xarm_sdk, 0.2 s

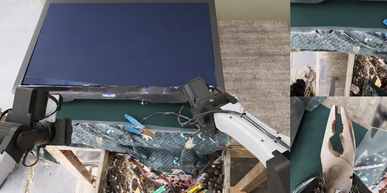R 399 -154 66, 35 -14 -93, -86 -45 -25, 32. L 305 277 195, 46 0 -89, 0 -100 0, 67. Camera 11 -10 873, 51 6 -86, 4 -100 -5
right.set_servo_cartesian([398.8, -154.5, 65.7, -164.8, -16.1, -66.5])
right.set_gripper_position(290)
left.set_servo_cartesian([304.8, 277.0, 195.1, 179.8, -27.2, 0.3])
left.set_gripper_position(607)

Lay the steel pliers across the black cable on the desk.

right.set_servo_cartesian([413.8, -151.3, 51.3, -164.5, -16.0, -67.4])
right.set_gripper_position(0)
left.set_gripper_position(612)
